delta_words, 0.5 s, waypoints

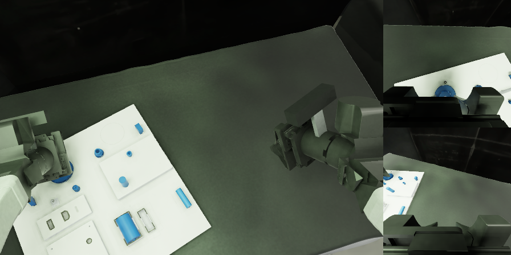R 195 620 258, -47 64 61, 80 0 60, 48. L -324 722 234, -15 84 52, 96 1 27, 47. Camera 754, 0 90 43, 100 0 0

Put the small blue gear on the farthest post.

R right 0 close 1 L right 9 up 56 away 9 tipaway 4 cw 1 tipleft 1 close 11
